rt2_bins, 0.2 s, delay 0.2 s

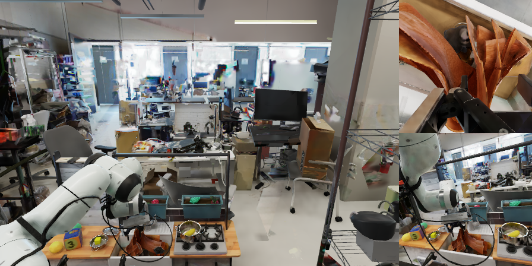R 613 -75 163, -1 2 -100, -44 90 2, 65. Camera -423 -478 1099, 96 2 -28, 3 -100 0

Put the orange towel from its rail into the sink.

0 128 128 145 128 128 128 69
